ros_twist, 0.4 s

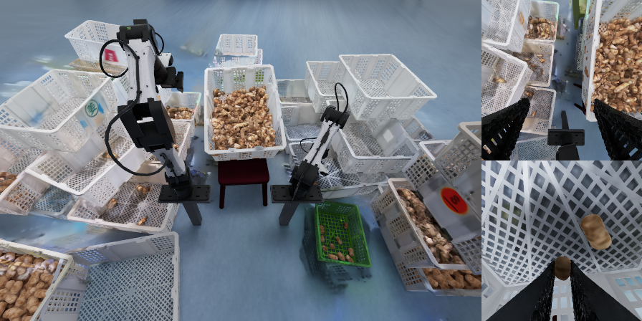R 272 -410 43, -1 1 -100, -100 8 1, 22. L 276 275 619, 47 -2 -88, 1 -100 2, 94. Camera -404 7 1039, 62 -1 -78, 0 -100 1

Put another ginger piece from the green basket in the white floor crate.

right_twist: {linear: {x: -0.007, y: 0.004, z: 0.098}, angular: {x: 0.00, y: -0.01, z: -0.04}}
right_gripper: {position: 0.042}
left_twist: {linear: {x: 0.000, y: 0.000, z: 0.000}, angular: {x: 0.00, y: 0.00, z: 0.00}}
left_gripper: {position: 0.094}
